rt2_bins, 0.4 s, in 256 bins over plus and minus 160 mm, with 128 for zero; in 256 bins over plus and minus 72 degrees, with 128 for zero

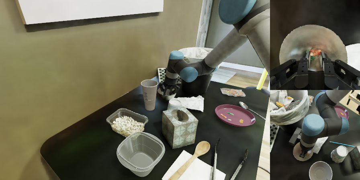R 694 -175 36, 20 -9 -98, -86 -50 -13, 23. Camera 207 598 553, 63 -62 -47, -71 -70 -4

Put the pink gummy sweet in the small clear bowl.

0 126 129 139 128 128 128 137
